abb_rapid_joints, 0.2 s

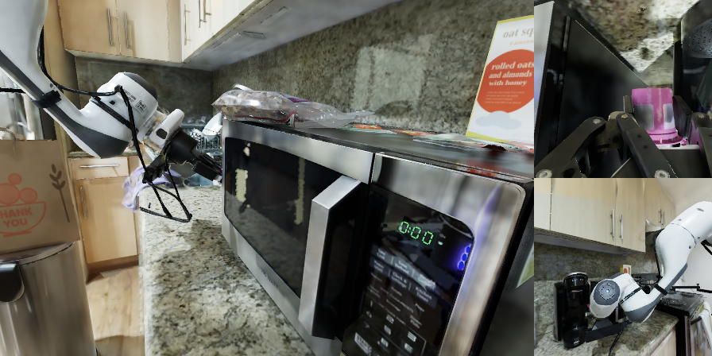R joints 21 23 -9 -109 -79 138 116, 726 52 129, 61 -56 -56, 66 75 -3, 40. Camera 319 -456 321, 71 65 -27, 69 -73 6
MoveAbsJ [21.3,22.6,-8.7,-108.7,-79.2,138.2,116.4], vmax, fine, tool0;
g_MoveTo 39.5;

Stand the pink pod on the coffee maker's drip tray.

MoveAbsJ [23.0,23.6,-10.2,-108.5,-86.4,136.9,123.5], vmax, fine, tool0;
g_MoveTo 0.3;
